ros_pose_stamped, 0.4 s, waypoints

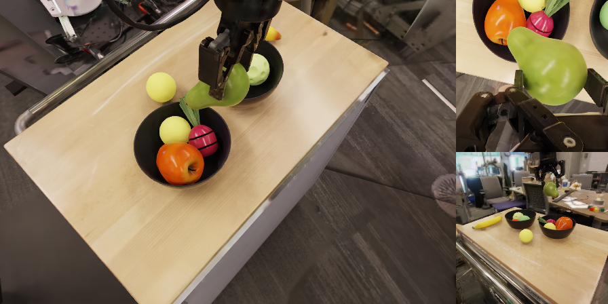R 701 -115 205, -4 -19 -98, -17 97 -18, 65. Camera 891 -336 557, -30 34 -89, 75 66 0
pose: {position: {x: 0.7014, y: -0.1148, z: 0.2050}, orientation: {x: 0.083, y: -0.992, z: 0.093, w: 0.028}}
gripper: {position: 0.0653}

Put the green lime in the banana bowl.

pose: {position: {x: 0.6759, y: -0.0397, z: 0.2150}, orientation: {x: 0.166, y: -0.985, z: 0.050, w: 0.015}}
gripper: {position: 0.0250}
